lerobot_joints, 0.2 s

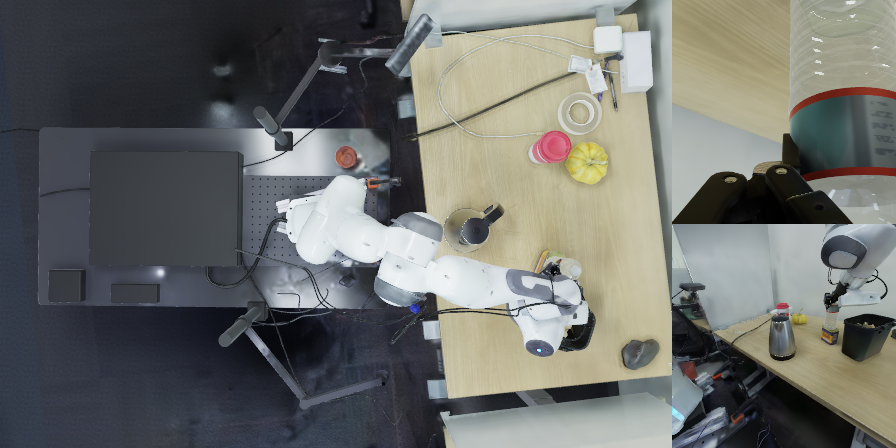R joints -30 24 9 -106 55 130 -110, 679 -138 198, 44 52 -73, -77 64 0, 57. Camera 54 -12 1997, -2 0 -100, 100 1 -2
{"j1.pos": -30.4, "j2.pos": 24.4, "j3.pos": 9.3, "j4.pos": -105.7, "j5.pos": 54.6, "j6.pos": 130.3, "j7.pos": -110.2, "grip.pos": 65}

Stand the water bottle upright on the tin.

{"j1.pos": -30.4, "j2.pos": 24.4, "j3.pos": 9.3, "j4.pos": -105.7, "j5.pos": 54.6, "j6.pos": 130.4, "j7.pos": -110.2, "grip.pos": 27}
